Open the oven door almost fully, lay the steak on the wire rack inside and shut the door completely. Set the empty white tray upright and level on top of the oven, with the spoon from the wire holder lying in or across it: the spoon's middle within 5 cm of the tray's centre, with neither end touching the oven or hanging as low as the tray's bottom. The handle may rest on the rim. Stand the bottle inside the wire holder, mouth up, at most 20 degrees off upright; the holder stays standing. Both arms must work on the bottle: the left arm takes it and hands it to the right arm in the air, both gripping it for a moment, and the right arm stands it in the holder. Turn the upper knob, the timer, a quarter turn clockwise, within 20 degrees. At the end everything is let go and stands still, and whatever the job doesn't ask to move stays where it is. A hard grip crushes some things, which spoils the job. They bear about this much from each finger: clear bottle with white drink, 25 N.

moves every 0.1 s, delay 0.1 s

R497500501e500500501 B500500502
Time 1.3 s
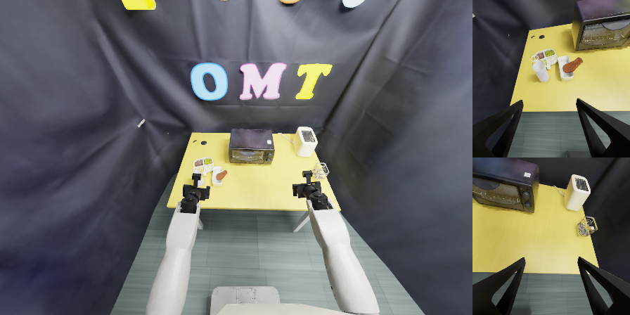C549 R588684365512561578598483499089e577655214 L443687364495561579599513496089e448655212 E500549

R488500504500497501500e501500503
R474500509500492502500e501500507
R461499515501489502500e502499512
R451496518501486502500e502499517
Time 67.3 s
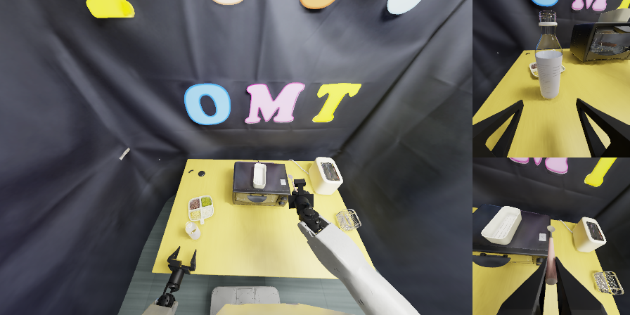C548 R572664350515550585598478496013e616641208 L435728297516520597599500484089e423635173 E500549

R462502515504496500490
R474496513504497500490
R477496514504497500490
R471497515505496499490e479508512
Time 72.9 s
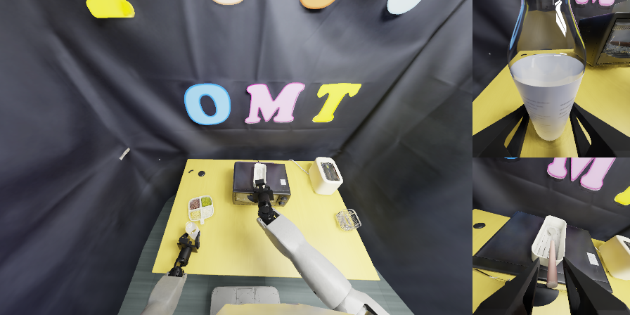C548 R534682367503536593597476506039e591649226 L438733321516520597599500484060e431644192 E500549

L500500500500500500493
L500500500500500500495
L500500500500500500506
R500495492 L500492500
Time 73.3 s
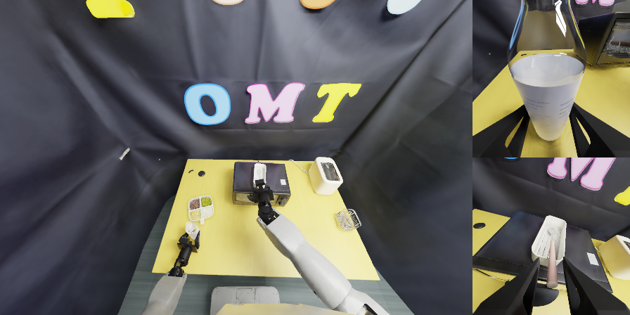C548 R534682367503536593597476506039e592649226 L438733321516520597599500484059e431644191 E500549

R499490484 L500483500
R500483474500499500500 L508471501500502500500
R502485464499497500500 L512466502500505501500
R506491468498494500540 L520470504501508501500
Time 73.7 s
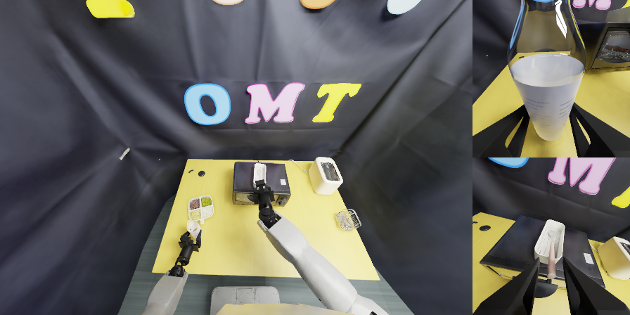C548 R533676362501535594597477508039e595648222 L442726321518520596598499481059e429643188 E500549

R508497476497491501540 L527479506501509501500
R510499480497490501536 L532484507500510500500
R509498488499494500517 L522488506500507500500
R509498489499493500507 L520487508501507500500
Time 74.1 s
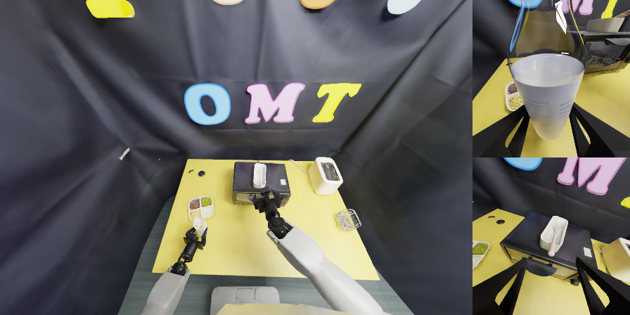C548 R536673352489537592595477521088e607645215 L455717323531520593595499469059e426641186 E500549

R507499487498490502500 L524487508501509501500
R511499483498488502500 L531485509500511501500
R512501489499493501500 L522487508501507500500e501502505
R511500490498493501500 L520488508501506500500e503502505
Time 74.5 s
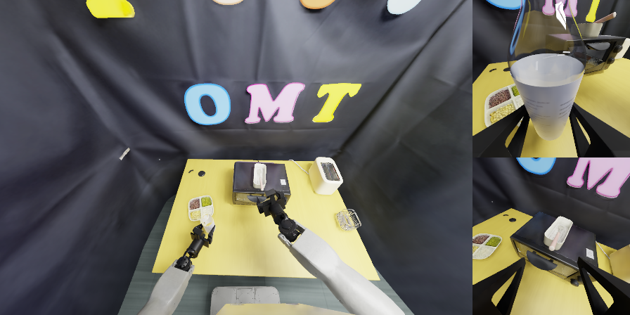C548 R537673347476538589592480533089e617641214 L464714325540520589591499459059e425641188 E500549

R506498487498489502500 L526489506500508501500
R509497483498487502500 L536487506500511500500
R512501489499493500500 L525487507501507500500
R511501490499493501500 L520490509501506500500
